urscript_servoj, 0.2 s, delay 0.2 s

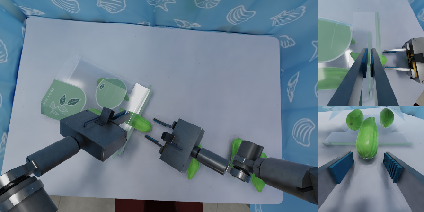R joints -15 100 96 73 -49 -50 -5, 390 10 25, 43 73 -53, 87 -50 1, 57. L joints -109 -87 137 -115 -18 86 -33, 439 98 103, 37 -51 -78, -47 -83 32, 5. Camera 402 12 637, 12 -4 -99, -5 -100 4
servoj([-0.2601, 1.7450, 1.6793, 1.2820, -0.8590, -0.8802, -0.0913]) # right
rq_move(58) # right
servoj([-1.9099, -1.5271, 2.3967, -2.0106, -0.3071, 1.5068, -0.5682]) # left
rq_move(237) # left

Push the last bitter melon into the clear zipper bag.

servoj([-0.3239, 1.7172, 1.6729, 1.2635, -0.8824, -0.9827, -0.1192]) # right
rq_move(255) # left
